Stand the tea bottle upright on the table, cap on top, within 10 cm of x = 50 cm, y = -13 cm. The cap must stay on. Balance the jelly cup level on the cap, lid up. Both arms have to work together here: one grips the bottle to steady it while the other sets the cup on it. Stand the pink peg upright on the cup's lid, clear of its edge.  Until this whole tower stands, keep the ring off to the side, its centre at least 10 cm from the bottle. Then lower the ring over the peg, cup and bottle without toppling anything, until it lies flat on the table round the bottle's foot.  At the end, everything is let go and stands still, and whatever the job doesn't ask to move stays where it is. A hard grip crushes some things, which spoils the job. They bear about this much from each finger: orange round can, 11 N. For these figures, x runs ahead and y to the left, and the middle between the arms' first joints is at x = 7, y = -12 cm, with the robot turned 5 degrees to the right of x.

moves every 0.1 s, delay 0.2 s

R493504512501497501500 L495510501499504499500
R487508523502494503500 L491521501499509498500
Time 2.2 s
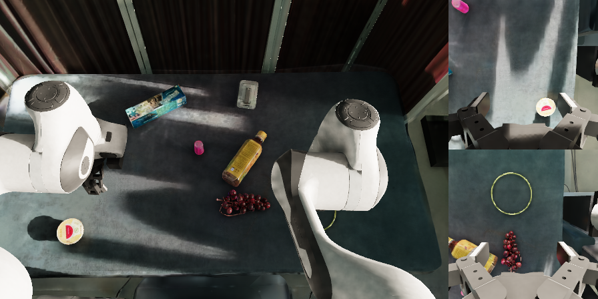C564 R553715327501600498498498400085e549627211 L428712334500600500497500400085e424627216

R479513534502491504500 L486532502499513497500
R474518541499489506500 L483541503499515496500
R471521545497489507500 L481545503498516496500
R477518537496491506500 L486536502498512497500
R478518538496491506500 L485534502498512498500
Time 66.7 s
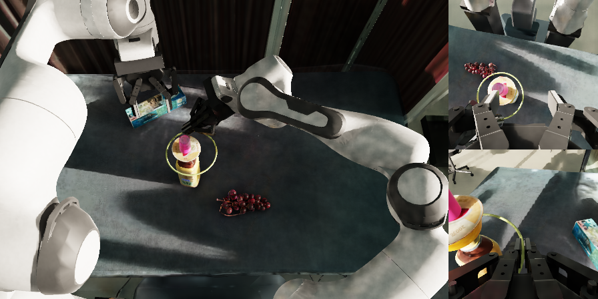C564 R471744380423558473470504595005e595678309 L458689363510589456403499478062e430624276

R492532494503497504496
R492536494503497504496
R491539495503497504496
R491544496503497504496
R491547497503497504496
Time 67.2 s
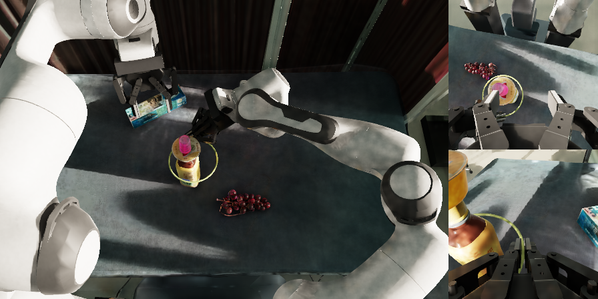C564 R472758379423558474470504595005e595685311 L458689363510589456402499478062e430624276

R490545498503497504496
R489542500503497504496
R489529501503497505496
R489525501503497504496
R489522501503497504496e495523506
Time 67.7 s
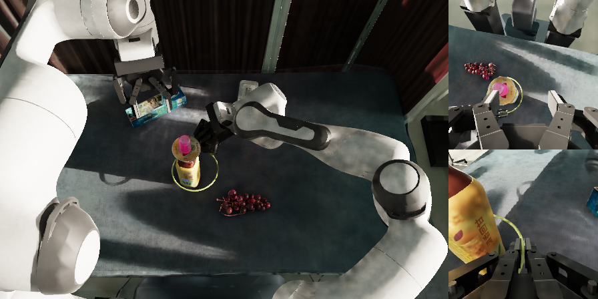C564 R472772378423558473470504595005e594690313 L458689363510589456402499478062e430624276

R490519500504497503496e495518505
R490518499503497503496
R489516498503497504496
R489513498502497504496
R489513498502498505496
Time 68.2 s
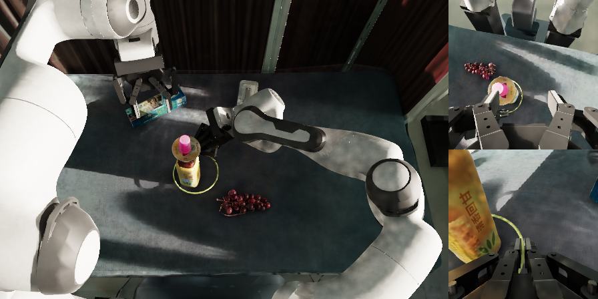C564 R472778379423559474470503595005e592693314 L458689363510589456402499478062e430624276

R488513498502498505496
R488512498502498505496e495516504
R487512498502497505496e494515505
R487512497501497505496
R487509497501498505496
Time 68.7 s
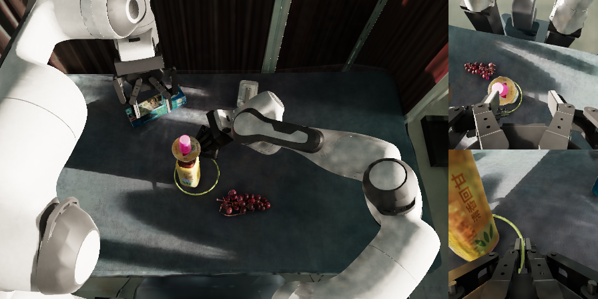C564 R473782379423559474470502595005e592694315 L458689363510589456403499478062e430624276

R488506497501498505496
R488504497501498505496
R488503497501498505496
R488502497501498505496
R488502496501498505496
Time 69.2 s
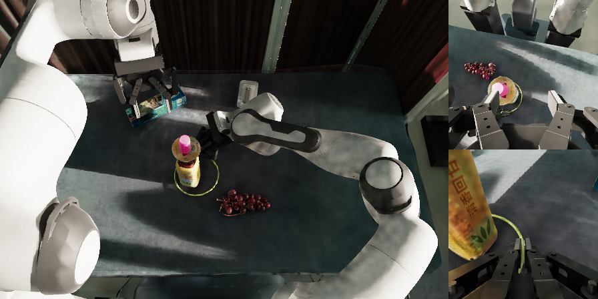C564 R472783379424559474469502595005e591695315 L458689363510589456403499478062e430624276

R488502497500498505496
R491501499500499504496
R494500501
R498498501
R500497501
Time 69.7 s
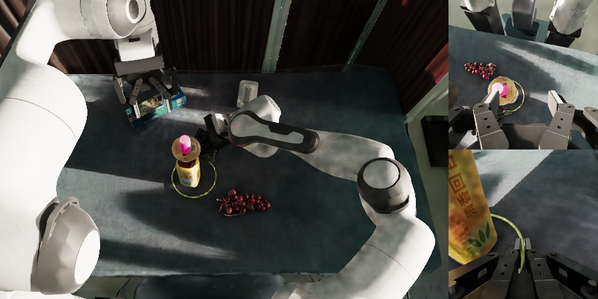C564 R469785378422556473468501595005e590698316 L458689363510589456403499478062e430624276

R502497500
R502497499
R503498498
R503500497
R504500497
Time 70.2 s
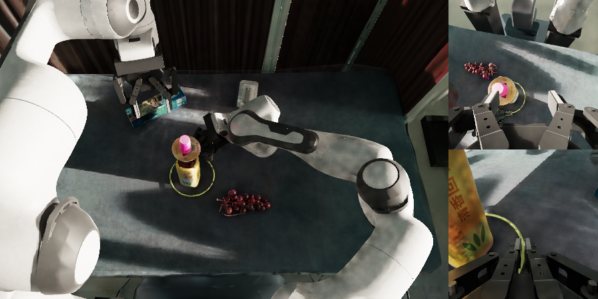C564 R469784379421555474468500595005e590699316 L458688363510589456403499478062e430624276

R504500497
R503500497
R503500497
R502500497
R501500498
R501500498
R501500498
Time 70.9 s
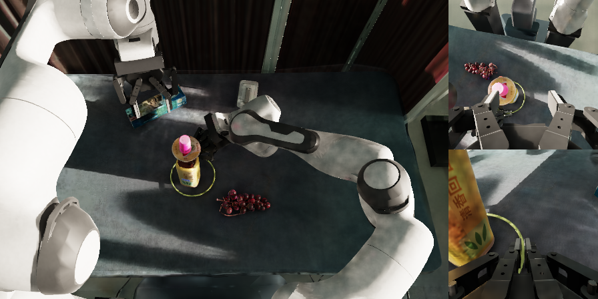C564 R469784379421555473468500595005e590699316 L458688363510589456403499478062e430624276

R501500498500500499518
R501500498500500499518
R501500498500500499517
R501501499500500499505
hold
hold
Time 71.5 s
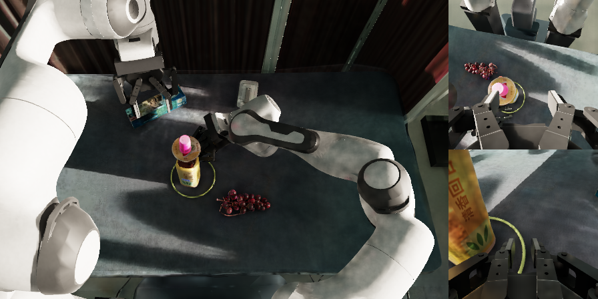C564 R469784378421556473467500595022e590698316 L458688363510589456403499478062e430624276

hold
hold
hold
hold
hold
R503492502
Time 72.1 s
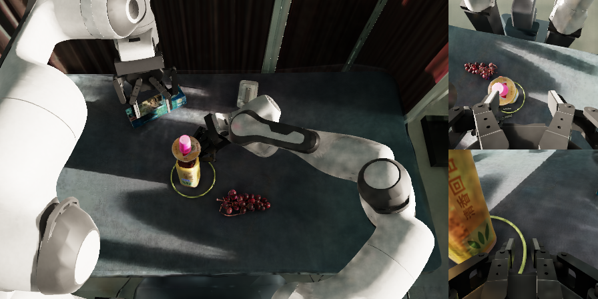C564 R470784378422556473468501595022e591697315 L458688363510589456403499478062e430624276

R507485504
R512480508
R516476511
R519475515
R520475518
R521475522
R522475527
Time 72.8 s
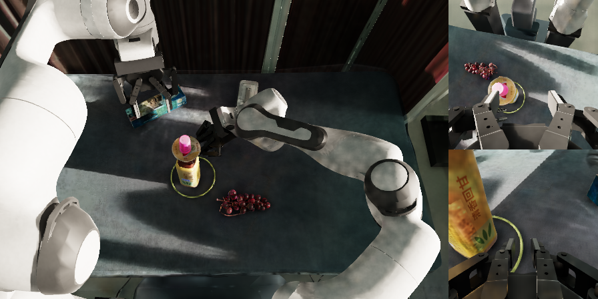C564 R476777382422557474468500595022e593694314 L458688363510589456403499478062e430624276

R520477527
R517479526499500503500
R508484519498500503500
R501489512498500504500
R497492508498500504500
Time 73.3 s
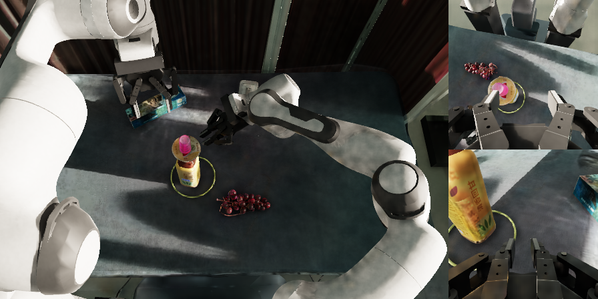C564 R485771389424559474468500595022e595692312 L458688363510589456403499478062e430624276

R495493506498500504500
R494493506498500504500
R494493506498500504500
R495495506499500503500
R496497506
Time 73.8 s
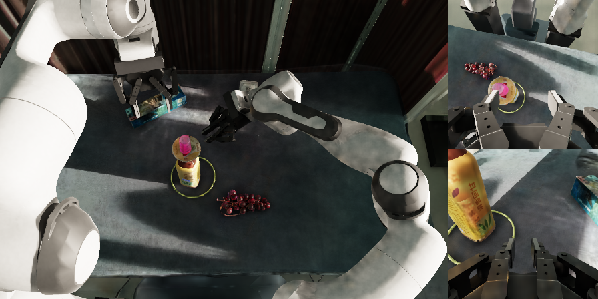C564 R485770390423558473468501595022e594691313 L458688363510589456403499478062e430624276

R497499504
R498501502
hold
R500502499
R501502499
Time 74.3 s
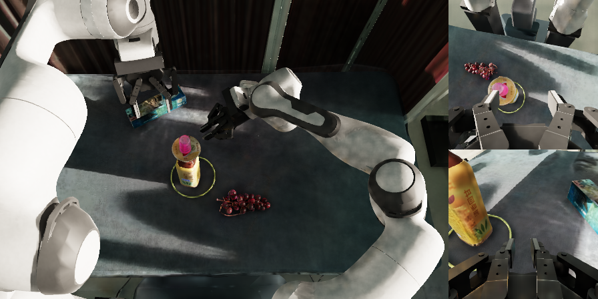C564 R483769391422557473468501595022e593692314 L458688363510589456403499478062e430624276

R501502499
R501502499
hold
hold
hold
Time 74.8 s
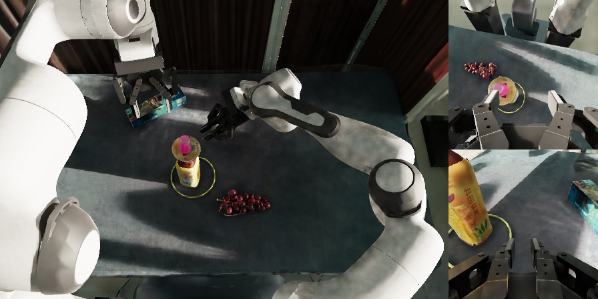C564 R483769391422556473467501595022e593692314 L458688363510589456403499478062e430624276

hold
hold
hold
hold
hold
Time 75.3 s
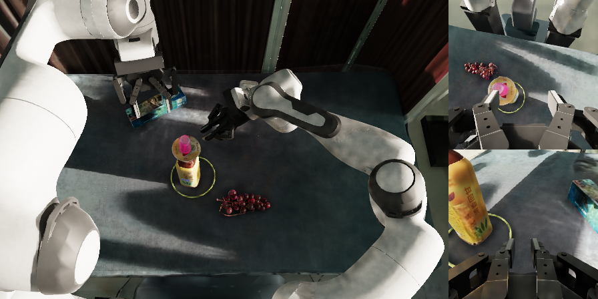C564 R484769391422556473468501595022e593692313 L458688363510589456403499478062e430624276

hold
hold
hold
hold
hold
